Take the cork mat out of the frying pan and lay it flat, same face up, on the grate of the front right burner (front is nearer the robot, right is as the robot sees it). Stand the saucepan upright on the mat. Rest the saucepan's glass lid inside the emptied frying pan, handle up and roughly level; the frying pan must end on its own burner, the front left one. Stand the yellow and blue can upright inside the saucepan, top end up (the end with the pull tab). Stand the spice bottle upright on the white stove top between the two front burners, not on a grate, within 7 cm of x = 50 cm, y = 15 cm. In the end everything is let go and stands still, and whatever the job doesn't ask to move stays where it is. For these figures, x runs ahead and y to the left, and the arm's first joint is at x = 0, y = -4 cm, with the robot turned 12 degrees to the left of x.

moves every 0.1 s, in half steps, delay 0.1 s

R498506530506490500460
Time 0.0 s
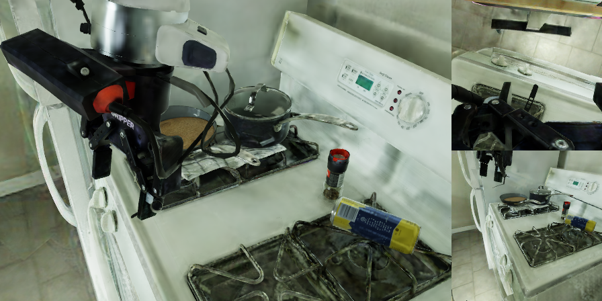C535 R471580339481597485430497571088e389514279

R494510560512480499460
R492514577515474500460
R490516590516470500460
R491518596518468499460
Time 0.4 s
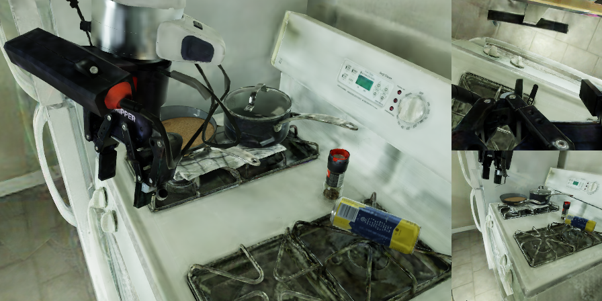C535 R470581347482598488423494563055e391514280

R492516591518470499460
R493514593518468499460
R493514595521468500465
R494512591519470501474
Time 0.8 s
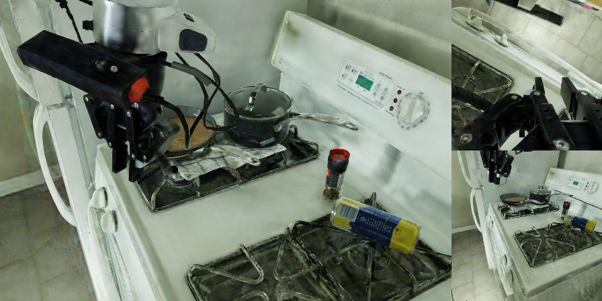C535 R468584361484599494414489549016e393513282

R495510595519468501484
R496510599521468500494
R498508596520468498500
R496508599518468499500
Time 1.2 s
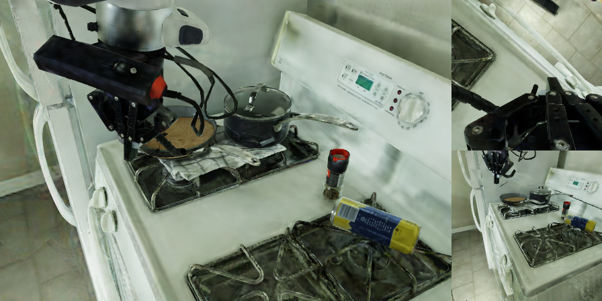C535 R467587374485599501407485534000e397513285

R495508601518466499500
R496506597519468501500
R496508599521468500500
R497508602521468500500
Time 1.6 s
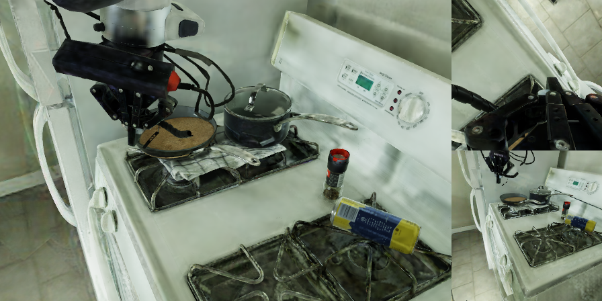C535 R465589387485599508403483518000e400513289

R498506596518470499500
R497506601518468499500
R496508605521466500500
R497506601519468501500
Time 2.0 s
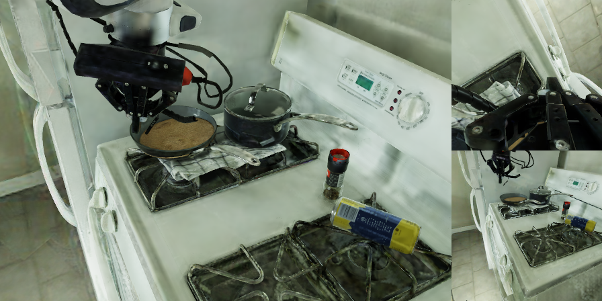C535 R464592400483598514401483501000e404513295

R497508602521468500500
R496508605520468498500
R497506601520468498500
R496508603520468498500
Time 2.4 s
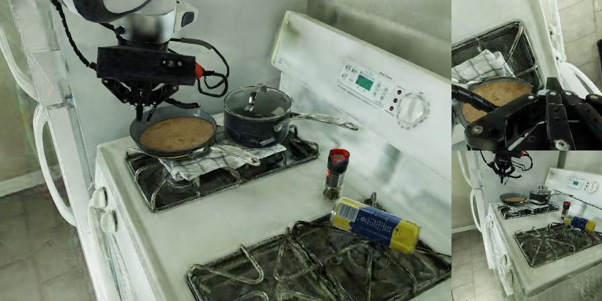C535 R462594413481596520403484484000e409514301

R497506607521466500500
R497506602519468501500
R499508606521468500500
R497508609520468498500
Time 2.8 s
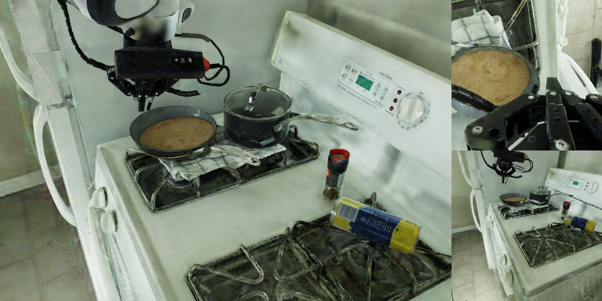C535 R461596426477594525406486468000e413516309

R498506604520470498500
R497506607520468498500
R496506611523466500500
R499506606521468500500
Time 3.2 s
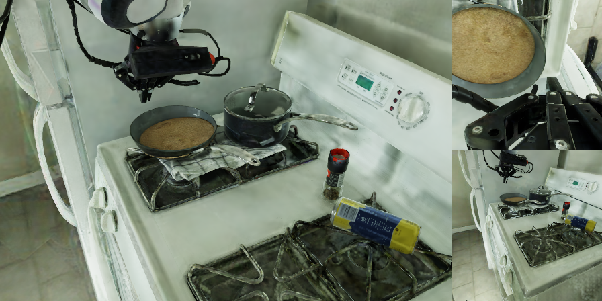C535 R459598440474592530413490453000e417519317

R499510608523468500500
R498514611523466500500
R497514602520470498500
R498528598518474499500
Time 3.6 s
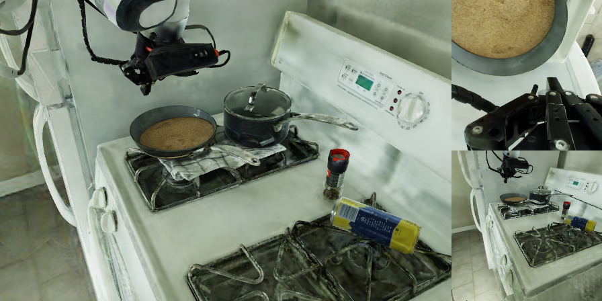C535 R458601452469589533421495439000e422524326

R499538594516480500500
R501540585513484501500
R501542570511490501500
R504538557508494500500
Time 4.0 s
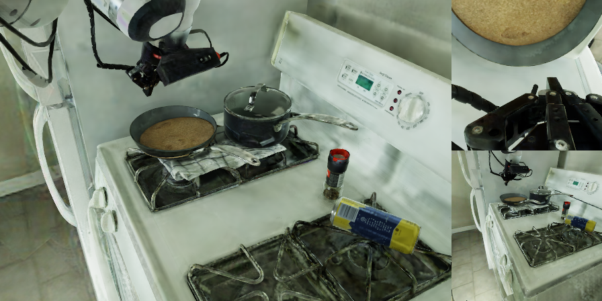C535 R457609462466588534427498432000e426530333

R502532545506496500500
R502524537506498500500
R501516533506498500500
R502512529506498498500
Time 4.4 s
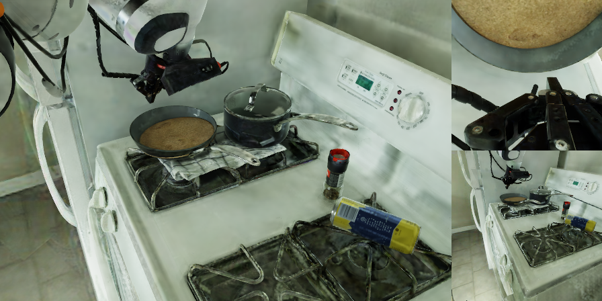C535 R457615466465587534427498432000e428534338

R501508527506498498500
R501508525
R501508525
R503510524
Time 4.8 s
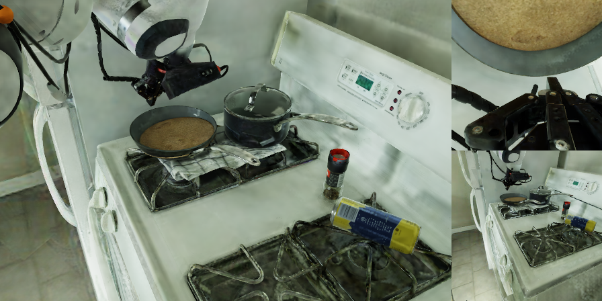C535 R457617468465587534427498431000e429535339

R502504522
R503500520
R503496518
R502492516
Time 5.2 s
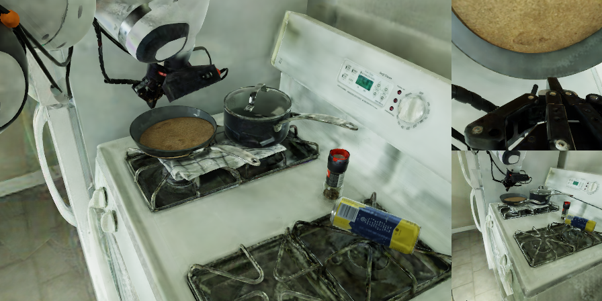C535 R457619468465587534427498431000e429536340

R502492516
R501494512
R500496508
R500500506
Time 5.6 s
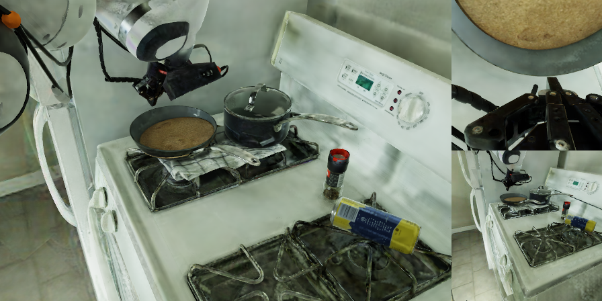C535 R457618470466587536428500431000e429536340

R501500502
hold
hold
hold
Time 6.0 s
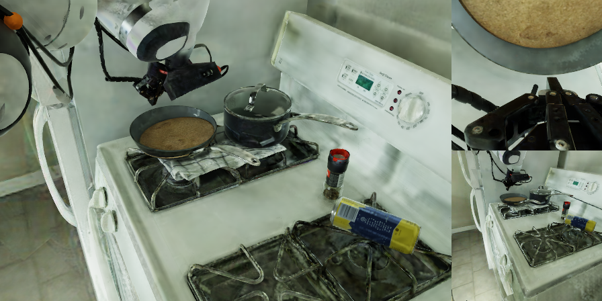C535 R457618471466587536428500431000e429537341

hold
R497524505503502503500
R496546514506502507500
R496548509504502505500
R496556507504502505500
R497552503
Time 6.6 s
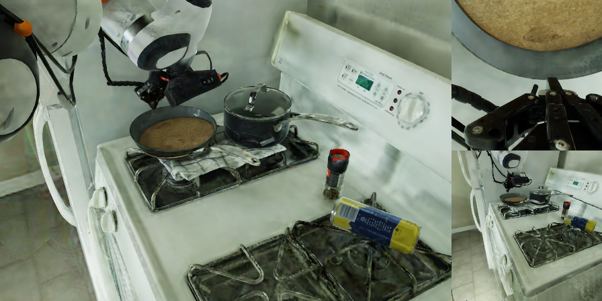C535 R457624473464585539427500432000e430539343

R496542501503502503500
R499536496
R500530492
R499528490
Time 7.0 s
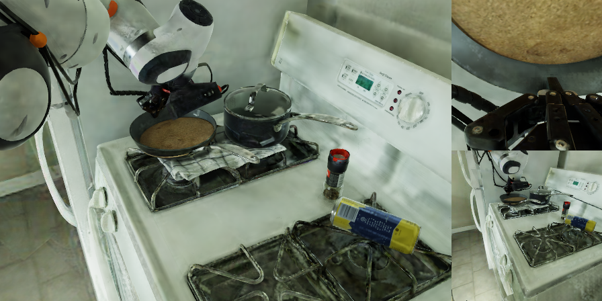C535 R457630474464584540426500432000e431541344

R495524491
R495522489
R495522489
R494524487
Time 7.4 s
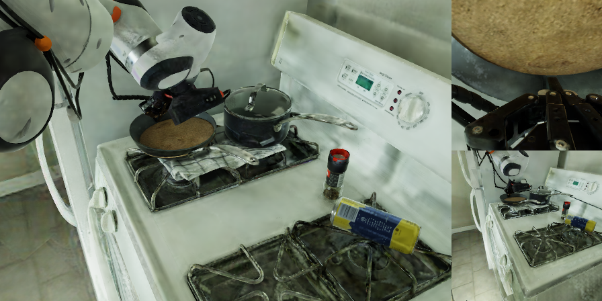C535 R458632474464584540426500432000e432542344

R494526487
R495520489
R493518490
R493514490
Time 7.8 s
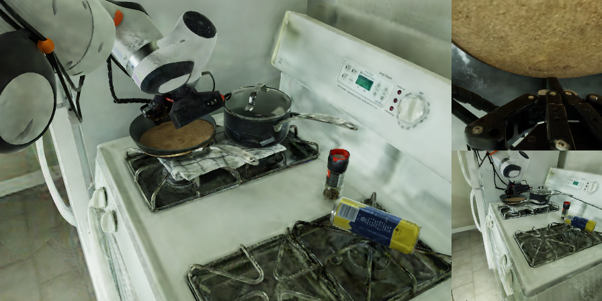C535 R459634473464584540426501432000e432542344

R493512490
R491512490
R491512490
R493510490
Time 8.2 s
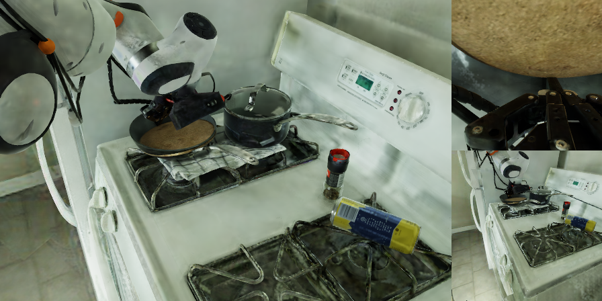C535 R458635473464584541426501433000e433542344

R493508491
R495506491
R497506490
R498504492
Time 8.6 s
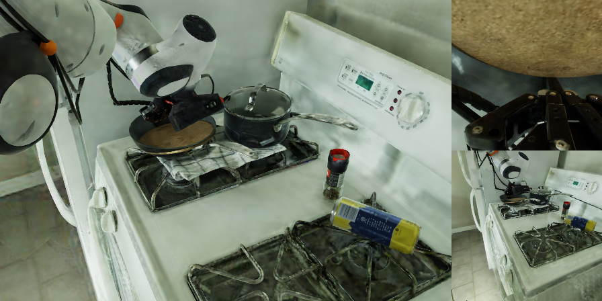C535 R458635473463584541426500432000e433542344

R498504492
R498504492
R498504492
R500504492
R500504494
R500504494
R503504495
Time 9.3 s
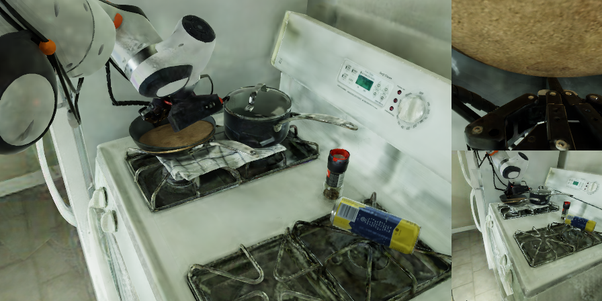C535 R457635473463584541426500432000e433542344

R503504495
R503504495
R503504495
R503504495
R503504495
R503504495
R503504495
R509504487
R514504482
R520504474498500499500
R525506470
R528506467495500497500
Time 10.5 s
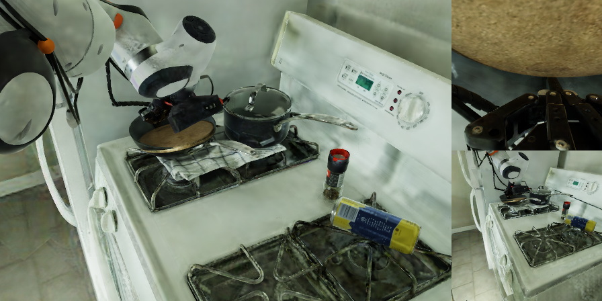C535 R458635471463583541426500432000e433541343

R532506464495500495500
R532508464495500495500
R532508464495500495500
R530510467495500495500
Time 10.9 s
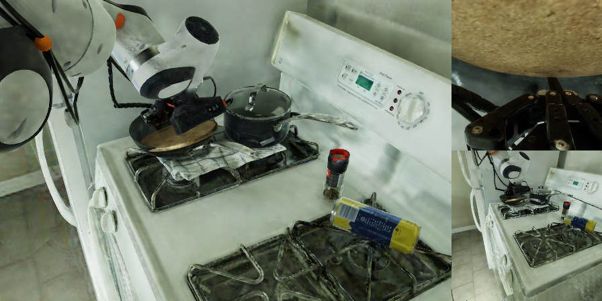C535 R460635468463584540426500433000e433540342

R530510467495498495500
R531512469495498495500
R530512467495500495500
R527512472495500495500
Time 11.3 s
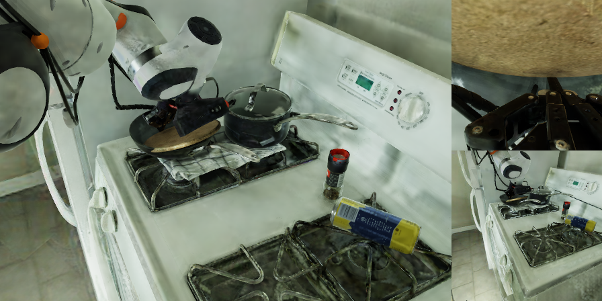C535 R461634466464584540426501432000e433538340

R524512475495500495500
R521514480495500497500
R520514482495500497500
R520514484495500497500
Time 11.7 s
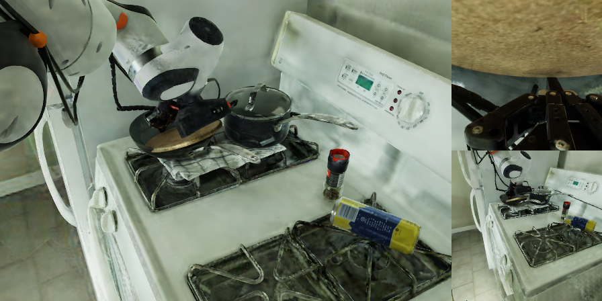C535 R462634465464584540426501432000e433538340

R518514484495500497500
R518514484495500497500
R518514484495500497500
R518514484495500497500
R518514484495500497500
R518514484495500497500
R518514484495500497500
R518514484495500497500
R508516500492500494500
R499516513490500493500
R492518525490500493500
R493518527490500493500
R500516529487502491500
R510512528486504487500
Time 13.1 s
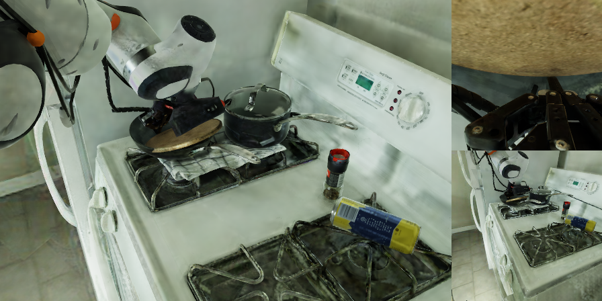C535 R458637466465587536428500431000e432538341

R516502527483504484500
R517502524483504484500
R521502517478504479500
R528502513475504478500
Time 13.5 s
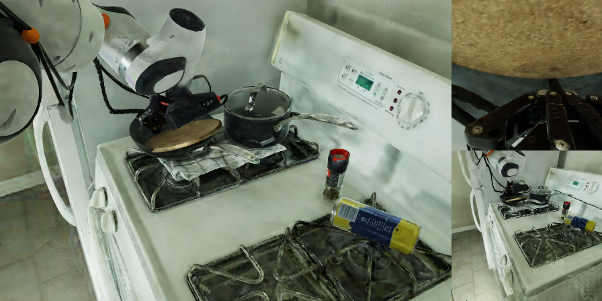C535 R458637466472591530428500431000e430539343

R528502511478504481500
R533502507481504483500
R536502502481504483500
R541502497480506481500
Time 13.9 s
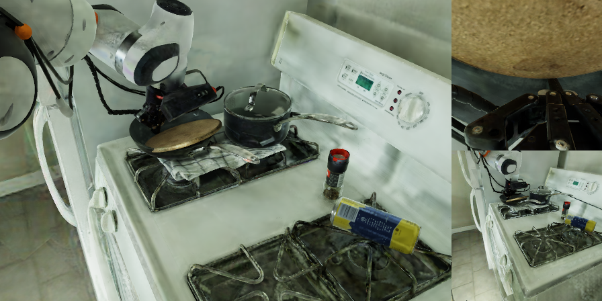C535 R459637466478595522428500430000e427540345

R541502497480506481500
R538502502486506485500
R533502505489506489500
R531502508492506492500
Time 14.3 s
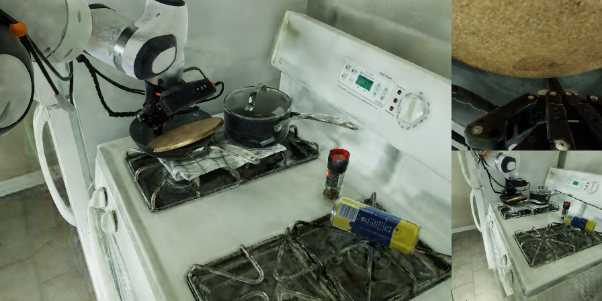C535 R460637464483597517428499430000e426541346

R529502508493506491500
R530500510494506493500
R528500511494506493500
R526500511496504493500
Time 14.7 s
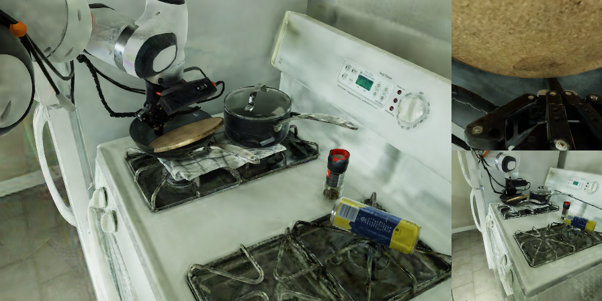C535 R461637464484598515428499431000e426541347

R524500512498504492500
R522500512498504494500
R522500512498504494500
R522500512498504494500
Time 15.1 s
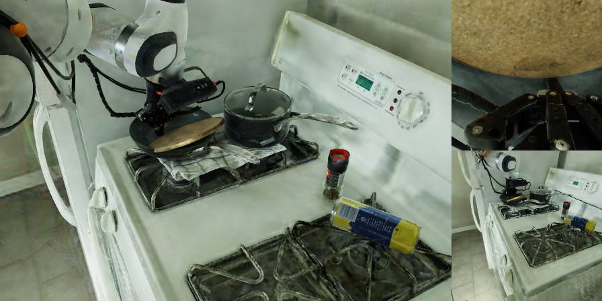C535 R461637464484598515427499431000e426542347

R522500512498504494500
R522500512498504494500
R522500512498504494500
R522500512498504494500
R522500512498504494500
R522500512498504494500
R522502512493504491540
R524504510490504486540
R524508512487504483540
R520512513487502483540
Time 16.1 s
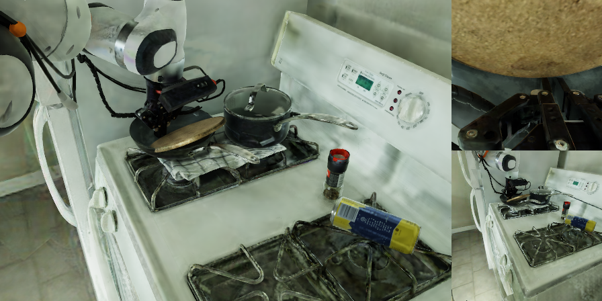C535 R462637463488599510427499432022e425542348

R518516514487502483540
R518520514487502483540
R520522511485502483540
R520524511484502482539
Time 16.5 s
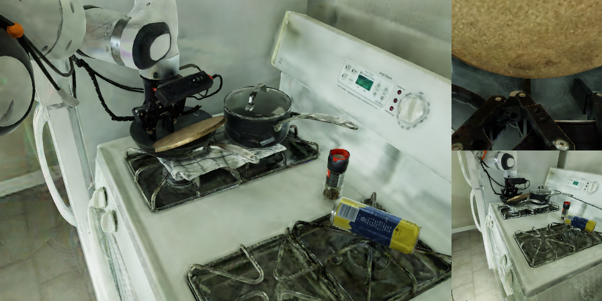C535 R463639462496600503427499431059e424545351

R518522512487504485529
R519518509485504483520
R521512507482504480511
R517506510487502485500
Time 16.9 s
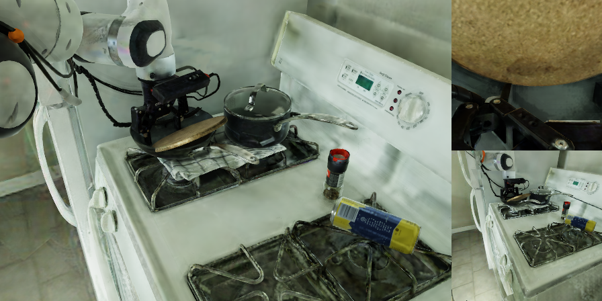C535 R464641461504600494427499431088e422548354

R511504511493502490500
R511504511496504495500
R511504511
R510504512
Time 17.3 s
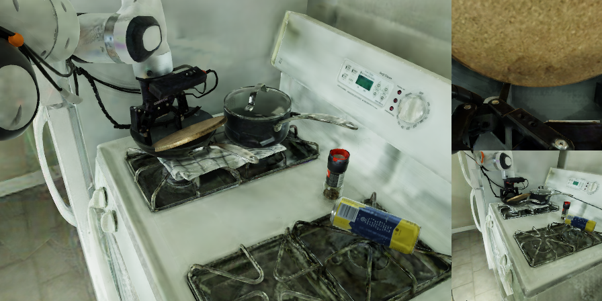C535 R465641461507599491427499431088e421551356

R510504512
R507504510
R507504510
R507504510
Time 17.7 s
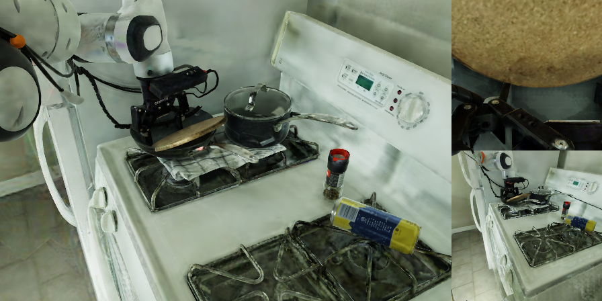C535 R465641461507599490427499432088e421551356

R507504510
R507504510
R507504510
R507504510
R507504510
R507504510
R507504510
R510502506
R515500500499502496500
R520494497
R521490492
R522484490
R520478488
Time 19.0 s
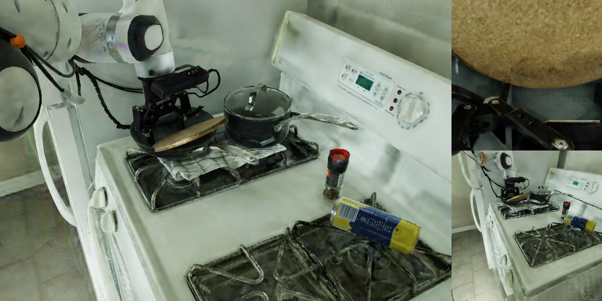C535 R467641461509599490427499432088e421551356

R517470487
R517464487
R511464489
R504464493
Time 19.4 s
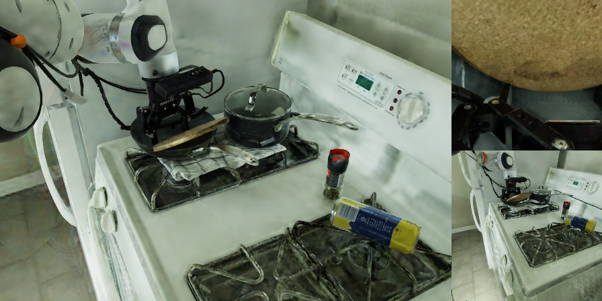C535 R470640459509599489426499433088e422551356

R499466496
R497466497
R497466497
R495468497
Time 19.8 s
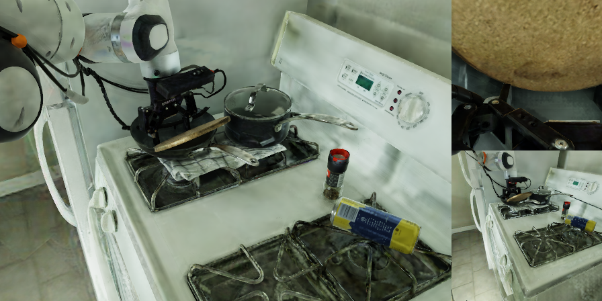C535 R470639459509599489426499433088e422551356

R495476497
R495486497
R496498499
R496506501
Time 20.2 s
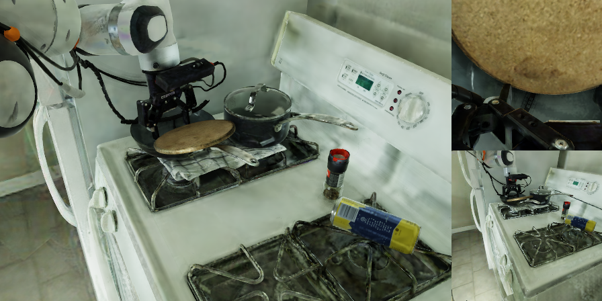C535 R470635458510599490427500432088e422549354

R497508503
R497506505
R500502506
R500502506
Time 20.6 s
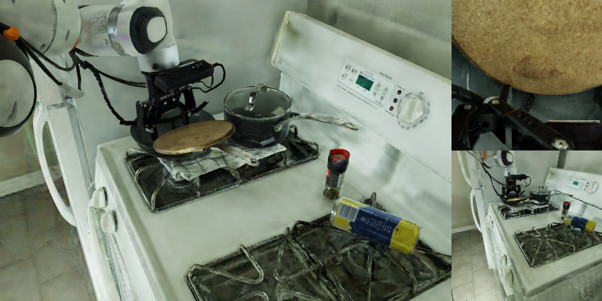C535 R470636458509599489427499432088e422548354

R502502506
R502502506
R502500506
R502500506
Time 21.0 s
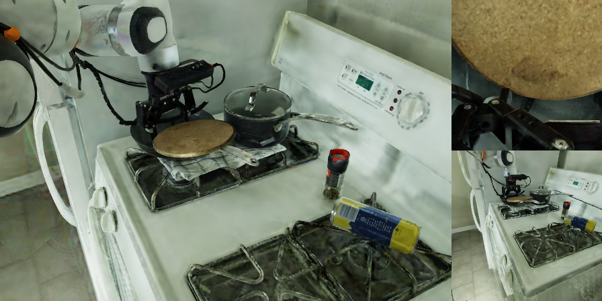C535 R469636458509599489427499432088e422548354

R490476517505500503467
R481452530510500507467
R478432531516508514471
R477422523522518521481
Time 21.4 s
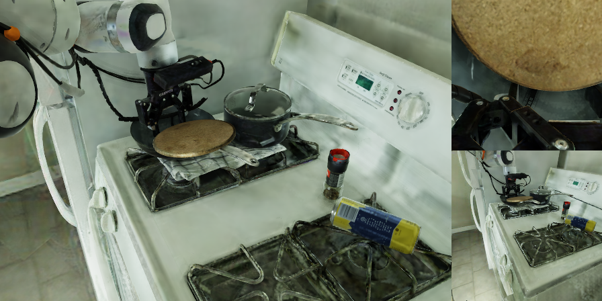C535 R468632461507600493427501432065e422547353

R484418509525526528490
R489420499528532532500
R492434488528538532500
R492448477527540530500
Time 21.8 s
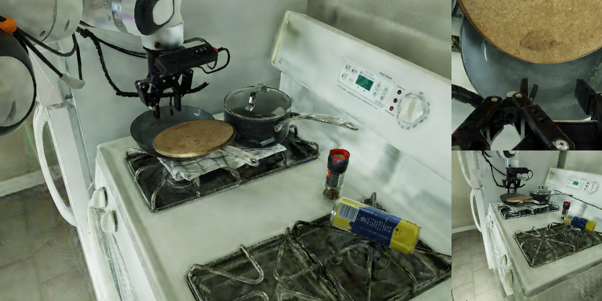C535 R468620464494600507418499442055e425543349

R490464465525542530500
R488474456525542528500
R489482445523544529500
R491486438523546529500
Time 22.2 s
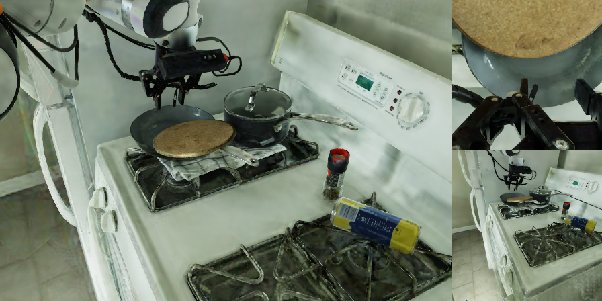C535 R469615461483596522409493459055e426535340

R492488434523546529500
R494488433522546527500
R494488433522546527500
R494486433522546527500
